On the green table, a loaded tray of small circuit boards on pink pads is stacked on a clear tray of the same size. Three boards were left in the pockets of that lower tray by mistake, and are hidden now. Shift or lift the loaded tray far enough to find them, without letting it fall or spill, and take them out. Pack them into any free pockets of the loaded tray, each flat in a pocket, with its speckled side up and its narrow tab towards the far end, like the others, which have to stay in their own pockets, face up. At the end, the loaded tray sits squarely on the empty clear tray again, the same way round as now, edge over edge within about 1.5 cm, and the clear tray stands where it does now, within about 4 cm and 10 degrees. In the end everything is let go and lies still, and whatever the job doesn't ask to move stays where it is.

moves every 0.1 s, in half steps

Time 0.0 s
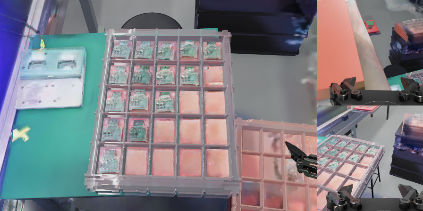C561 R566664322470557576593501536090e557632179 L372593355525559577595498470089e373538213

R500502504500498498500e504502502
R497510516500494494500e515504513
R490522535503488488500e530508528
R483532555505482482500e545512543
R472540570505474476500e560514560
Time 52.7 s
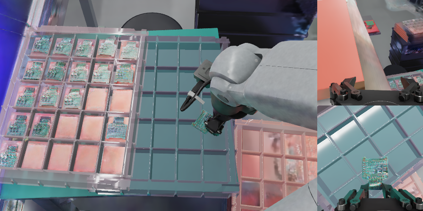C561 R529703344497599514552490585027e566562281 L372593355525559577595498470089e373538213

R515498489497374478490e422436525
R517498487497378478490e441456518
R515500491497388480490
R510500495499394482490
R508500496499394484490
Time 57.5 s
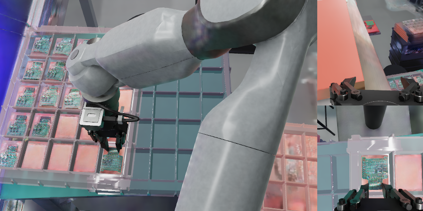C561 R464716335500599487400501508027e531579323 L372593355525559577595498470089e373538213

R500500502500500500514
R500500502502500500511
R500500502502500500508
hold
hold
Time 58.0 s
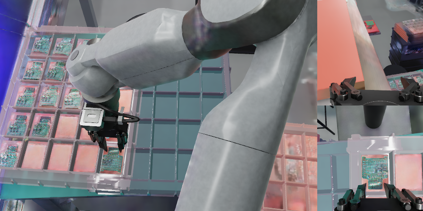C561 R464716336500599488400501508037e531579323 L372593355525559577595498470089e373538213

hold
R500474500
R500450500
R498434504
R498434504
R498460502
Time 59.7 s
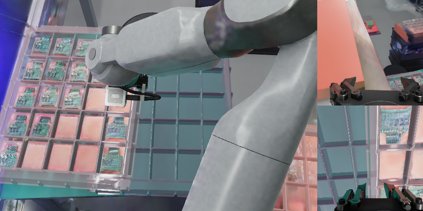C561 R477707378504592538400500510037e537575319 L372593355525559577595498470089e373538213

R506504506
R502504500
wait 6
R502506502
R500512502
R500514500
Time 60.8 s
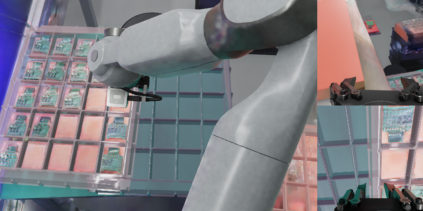C561 R478709378504592538401500510037e537577320 L372593355525559577595498470089e373538213

R498512498
R498512498
R498512500
R500508500
R500508500
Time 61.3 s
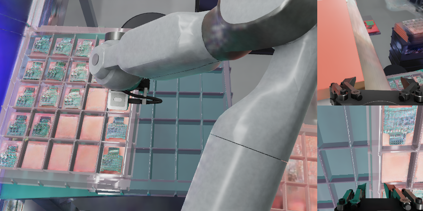C561 R478711378504592538401501510037e536578321 L372593355525559577595498470089e373538213

R498508500
R498510498
R498510500
R498512500
R498512500
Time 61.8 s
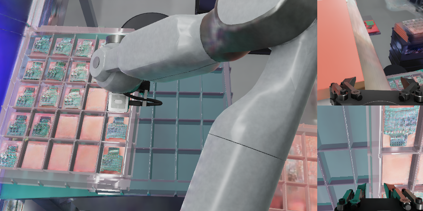C561 R478714378504592538401500510037e536579321 L372593355525559577595498470089e373538213

R498510498
R498508498
R498504500
hold
hold
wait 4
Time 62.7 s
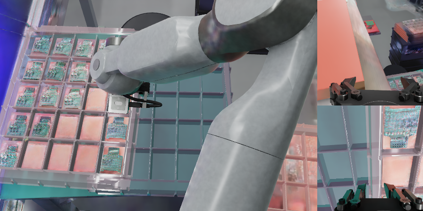C561 R478715378504592538401501510037e535580322 L372593355525559577595498470089e373538213

R500502500500498500463
R500502500500498500463
R502500498500500500475
R500500498500500500482
R500500498500500500482
R500500498500500500482
R500492498500500506490
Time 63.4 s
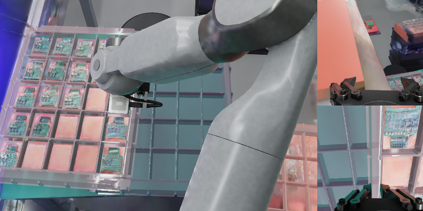C561 R478715378504592538400500509019e536580322 L372593355525559577595498470089e373538213

R500486498499500512490
R512486501501500510490
R522488507
R528490508
R517490509
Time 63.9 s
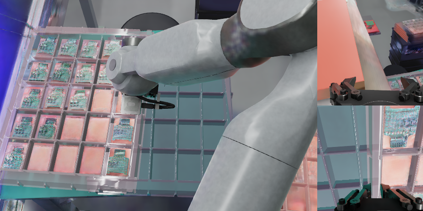C561 R482714377500593538401496509020e543580318 L372593355525559577595498470089e373538213

R518492507
R520492507
R528492508
R530492508
R530492506
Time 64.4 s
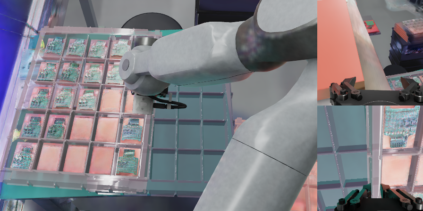C561 R489714377499593538400496509020e547579316 L372593355525559577595498470089e373538213

R522492507
R522492507
R526492508
R530492506
R530492506
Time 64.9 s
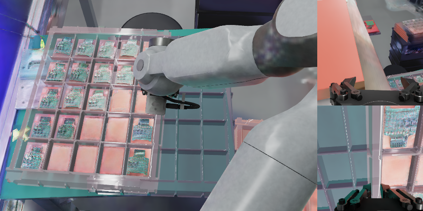C561 R495714377499593538400496509020e551578312 L372593355525559577595498470089e373538213

R528492506
R528492508
R520492507
R522492507
R524492507
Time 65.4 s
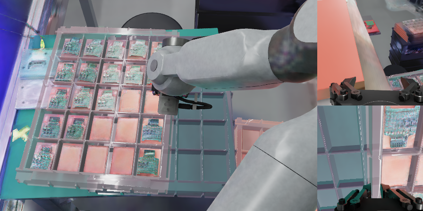C561 R502714376499593538400496509020e555578309 L372593355525559577595498470089e373538213

R530492508
R530492506
R530492506
R528494506502498500490
R520494507
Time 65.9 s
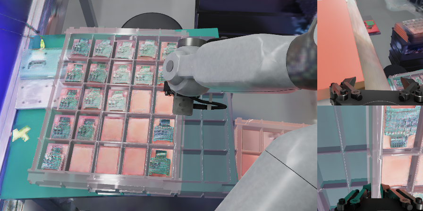C561 R509714376499593538400496508020e560578305 L372593355525559577595498470089e373538213

R522492507
R530492508
R534494508
R534494508
R536494508
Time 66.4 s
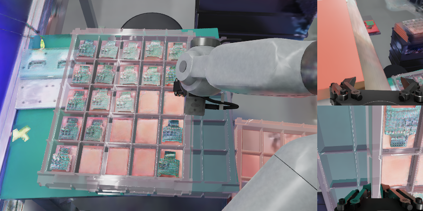C561 R515714376499593538400495507020e563578301 L372593355525559577595498470089e373538213

R538494508
R530494508
R528494508
R531492510
R535492510
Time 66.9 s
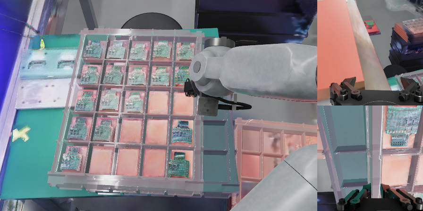C561 R521714375499593538400496507020e566578298 L372593355525559577595498470089e373538213

R537492510
R536494508
R536494508
R527492510
R525492510
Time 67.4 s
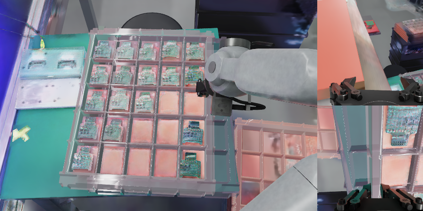C561 R528714375499593538400496508019e570579294 L372593355525559577595498470089e373538213

R525492510
R527494510
R525492510
R523492509
R521492509
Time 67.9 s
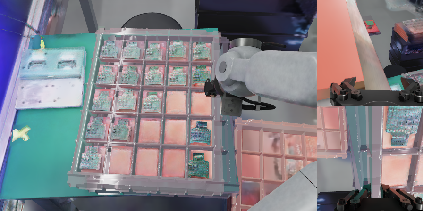C561 R533714375499593538400496508019e572579291 L372593355525559577595498470089e373538213

R519494509
R519494509
R517492509
R515492509
R513492509
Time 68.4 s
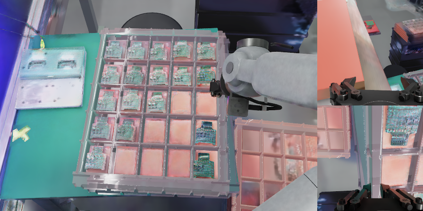C561 R536714375499593538400496508019e573579290 L372593355525559577595498470089e373538213

R513492509
R513494509
R513494511
R515492509
R515492509
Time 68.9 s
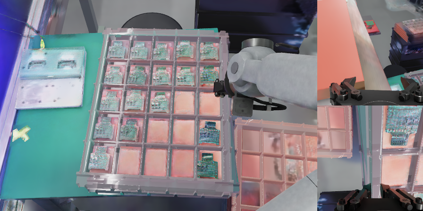C561 R539714375499593538400495508019e574579288 L372593355525559577595498470089e373538213

R515492509
R515494511
R515494511
R513492509
R509492509
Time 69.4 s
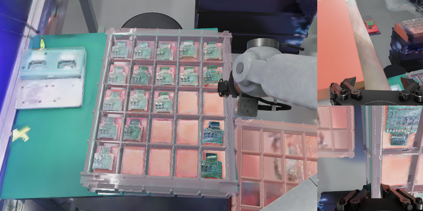C561 R541714375499593538400495508019e574580287 L372593355525559577595498470089e373538213

R505492510
R503492510
R503494510
R503494510
R502494508
R500494506
R500496504
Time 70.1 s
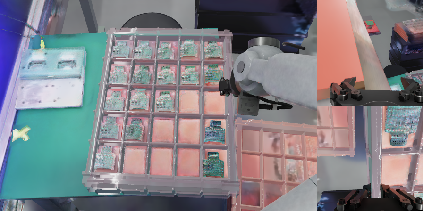C561 R542714375499592538400496508019e574580287 L372593355525559577595498470089e373538213

R500498504
hold
hold
hold
hold
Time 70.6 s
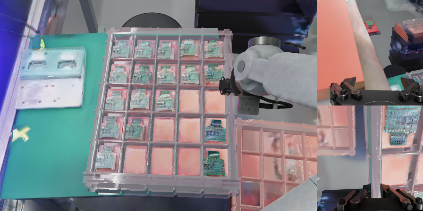C561 R542713376499592539400496508019e574580287 L372593355525559577595498470089e373538213

R498500500500498500522
R498500500500498500522
R498500498498500500519
R502504492498500500506
R502504494
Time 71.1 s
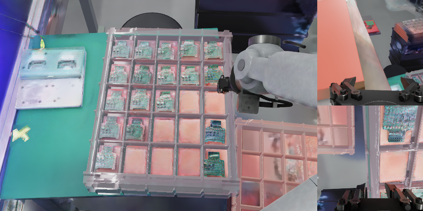C561 R541713377499592539400495508040e574579287 L372593355525559577595498470089e373538213

R500504494
R500504494
R500480494
R500456496
R508424500
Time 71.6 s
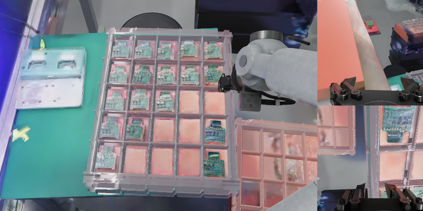C561 R542708375499593538400496507040e575577283 L372593355525559577595498470089e373538213

R518408495
R537404488
R549410481
R547428483
R537442488
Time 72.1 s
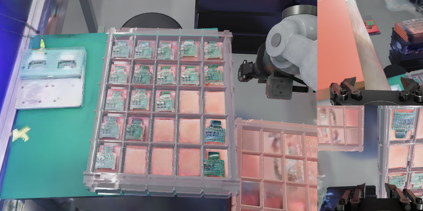C561 R551689370499593538400496507040e579572266 L372593355525559577595498470089e373538213

R518468495
R506486500
hold
hold
hold
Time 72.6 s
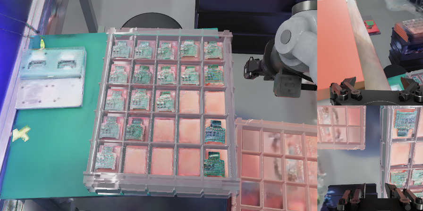C561 R553686370499592539400496508040e579572263 L372593355525559577595498470089e373538213

hold
hold
hold
hold
hold
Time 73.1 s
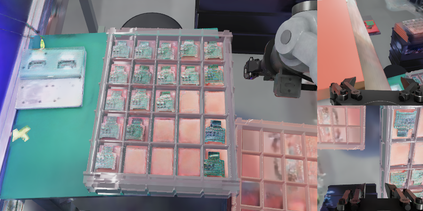C561 R553686370499592539400495508040e579572263 L372593355525559577595498470089e373538213

hold
hold
hold
hold
hold
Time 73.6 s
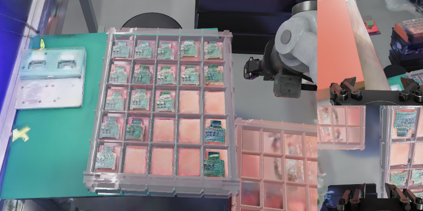C561 R553686370499592539400495507040e579572263 L372593355525559577595498470089e373538213

done
